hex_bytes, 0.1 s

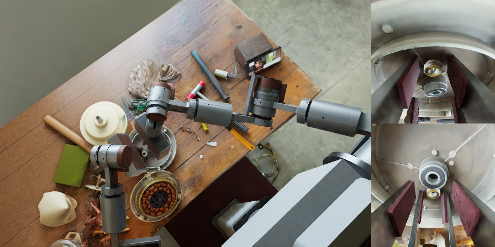R -139 1160 233, -18 97 -13, 59 0 -80, 40. L -170 1186 211, 29 94 18, -52 0 86, 31. Camera 1206, 0 96 27, 100 0 0

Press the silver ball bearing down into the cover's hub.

800800800800800800895800800800800800800A47
